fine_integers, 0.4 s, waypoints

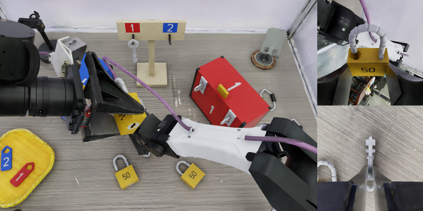R 253 38 27, 41 32 -86, 55 -84 -5, 7. L 177 42 369, 24 -84 -49, 18 -45 87, 54. Camera 5 0 720, 48 -2 -88, -1 -100 2
25317,3804,2700,-27362,-7966,-7356,729,17678,4226,36914,20538,3441,1439,5395

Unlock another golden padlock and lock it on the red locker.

25442,3733,2308,-27472,-8127,-7703,0,17678,4226,36920,20536,3440,1440,1284
